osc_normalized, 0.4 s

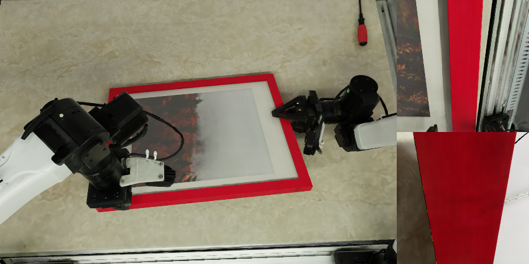R 352 -187 63, -3 100 -3, 38 4 92, 20. L 172 153 160, -35 -12 -93, -93 -6 36, 39. Camera 141 9 758, 25 -1 -97, -4 -100 0

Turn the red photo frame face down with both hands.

[-0.004, 0.001, -0.003, 0.007, -0.041, 0.016, 0.86, 0.040, 0.073, 0.106, -0.171, -0.014, 0.028, 0.12]
